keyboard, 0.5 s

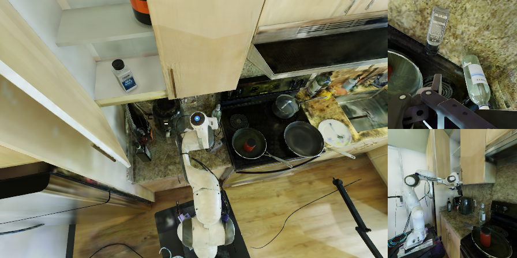R 64 1042 506, 14 95 28, -74 -8 66, 88. Camera 1446, 0 90 44, 100 0 0

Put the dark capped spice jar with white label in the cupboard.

> d64 f118 w21 k14 e8 j13 x1
